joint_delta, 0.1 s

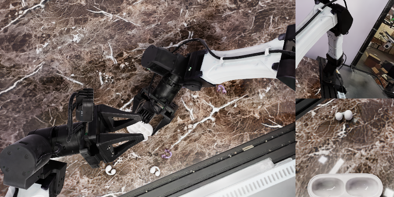R joints 55 136 81 -1 -59 -50, 195 75 15, -48 77 -43, 85 52 -2, 68. L joints -34 84 28 75 68 -47, 170 95 268, -22 -97 12, -83 25 49, 40. Camera 124 88 753, 17 -7 -98, -38 -93 0

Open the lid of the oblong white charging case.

R500501502503509497496 L500500500500500500501
